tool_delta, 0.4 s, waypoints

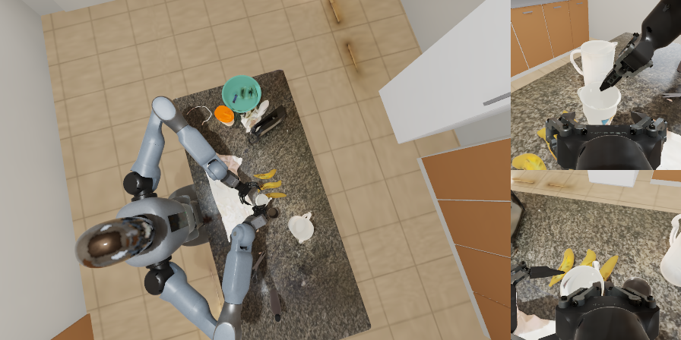R 56 1126 -55, 37 84 39, 58 12 -81, 6. L 8 1134 -19, 66 58 -47, -58 0 -82, 95. Camera 1329, 0 99 13, 100 0 0

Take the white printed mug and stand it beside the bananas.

R500500500500500500494 L500497531501500500501
